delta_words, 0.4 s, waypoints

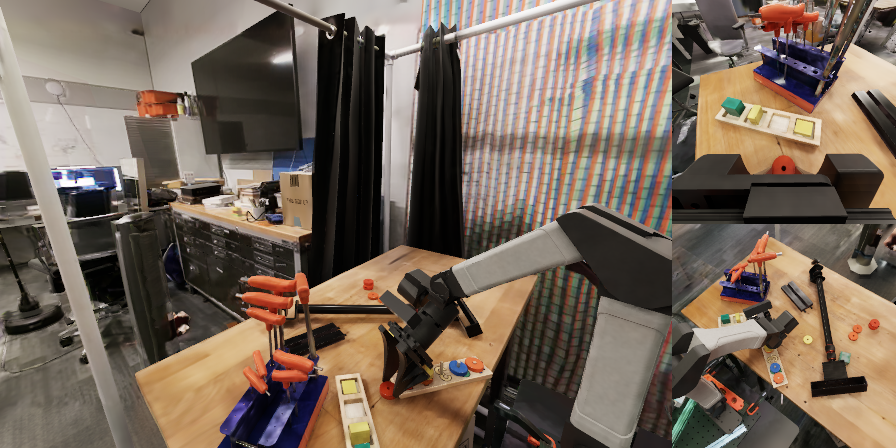R 104 448 449, -74 60 -31, -38 1 92, 32. Camera 470, -1 24 97, 100 2 0

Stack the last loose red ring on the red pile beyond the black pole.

R left 27 up 73 away 46 tipaway 1 cw 16 tipleft 1 close 11
